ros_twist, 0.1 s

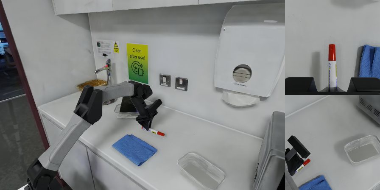R 531 -41 54, 19 -49 -85, -98 -17 -12, 15. Camera -27 -538 597, 66 63 -42, 68 -73 -2

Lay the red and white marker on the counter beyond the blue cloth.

twist: {linear: {x: 0.001, y: 0.014, z: -0.021}, angular: {x: 0.00, y: 0.00, z: 0.00}}
gripper: {position: 0.000}
